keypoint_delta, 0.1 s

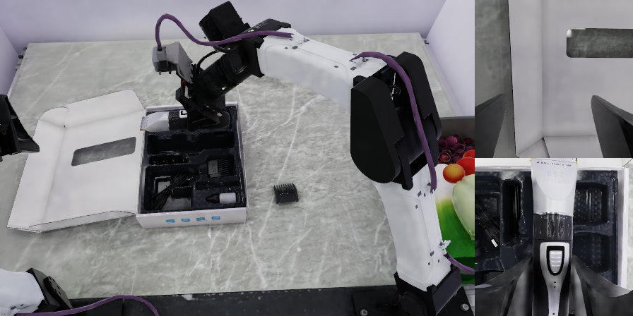R -97 583 484, -75 66 -6, -7 2 100, 35. L -425 572 399, 18 77 61, 96 -27 6, 83. Camera 701, 0 83 55, 100 0 0

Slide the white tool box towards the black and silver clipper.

R504525491499500530503499460 L500500500504499500496501500
